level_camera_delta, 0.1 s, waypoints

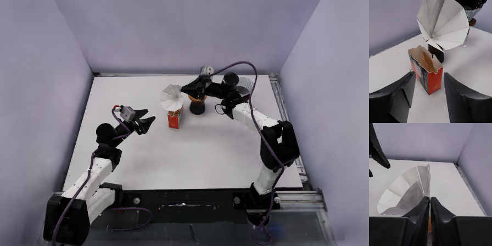R -1 658 561, -98 -7 17, 18 -18 97, 1. L -145 708 464, 69 -10 72, 72 0 -69, 41. Camera 953, 0 86 51, 100 0 0

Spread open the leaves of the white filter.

R543474536476538521501 L501495496502502498499
